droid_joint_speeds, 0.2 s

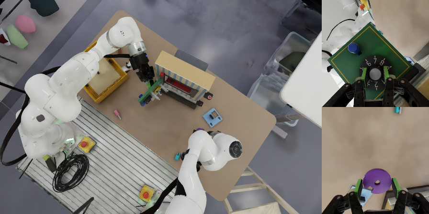R joints -77 -11 85 -133 39 129 145, 499 -277 75, 2 30 -95, -31 91 28, 63. L joints -32 34 33 -88 -75 69 -105, 539 90 190, -50 -81 -31, 61 -7 -79, 33. Camera 361 -111 1267, 11 8 -99, 59 -81 0

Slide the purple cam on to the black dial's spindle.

[0.88, -0.40, -1.07, -0.24, 0.99, -0.51, -0.47, 0.71, 0.00, 0.00, 0.00, 0.00, 0.00, 0.00, 0.00, 1.00]
